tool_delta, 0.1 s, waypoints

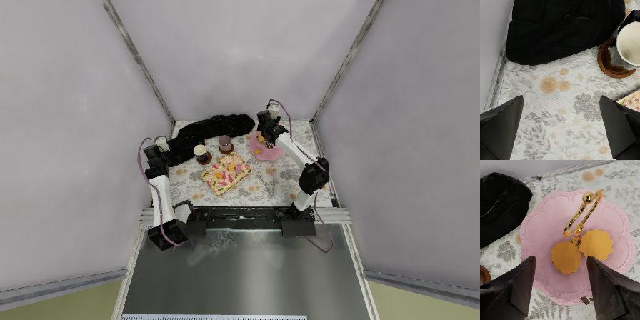R 150 698 627, 19 47 86, 97 4 -24, 57. L -393 737 432, -18 59 79, 97 0 22, 83. Camera 961, -1 87 49, 100 2 0

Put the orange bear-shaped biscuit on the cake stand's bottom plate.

R485499497500494494500 L500500500500500500501
